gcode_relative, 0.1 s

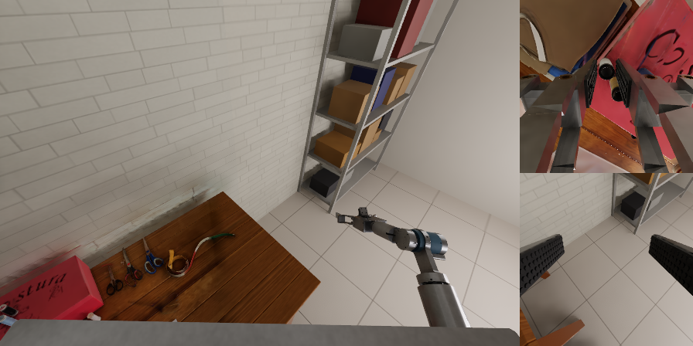R 628 -381 196, 74 3 -67, 3 -100 -1, 93. L 171 879 160, 0 0 -100, 100 -8 0, 22. Base. Camera 49 3 941, 75 0 -66, 1 -100 1

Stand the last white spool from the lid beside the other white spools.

T2 G91 G1 X-0.3 Y0.0 Z-0.6 A-0.1 B0.1 C0.1 S16.6
